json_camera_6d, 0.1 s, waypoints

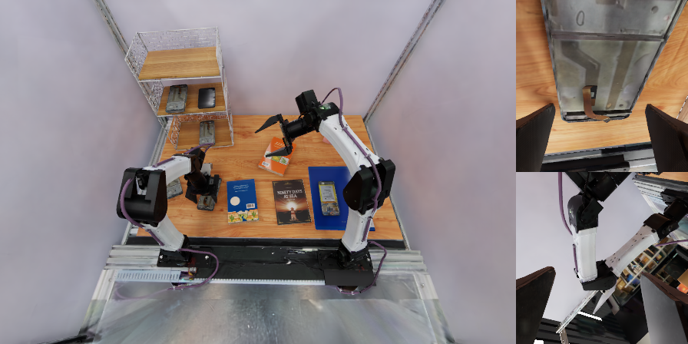R 23 -103 717, -86 29 41, 39 91 17, 83. L -232 123 909, 13 53 84, 99 -4 -12, 84. Camera 864, -1 -51 -86
{"right": {"position": [0.023, -0.103, 0.717], "rotation": [0.319, -0.309, 0.896, 0.388, 0.905, 0.174], "gripper": 0.083}, "left": {"position": [-0.232, 0.123, 0.909], "rotation": [0.029, -0.845, 0.534, 0.992, -0.043, -0.122], "gripper": 0.084}}

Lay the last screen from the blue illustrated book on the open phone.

{"right": {"position": [0.023, -0.102, 0.717], "rotation": [0.317, -0.314, 0.895, 0.385, 0.905, 0.181], "gripper": 0.084}, "left": {"position": [-0.231, 0.125, 0.915], "rotation": [0.119, -0.853, 0.508, 0.993, 0.098, -0.068], "gripper": 0.084}}
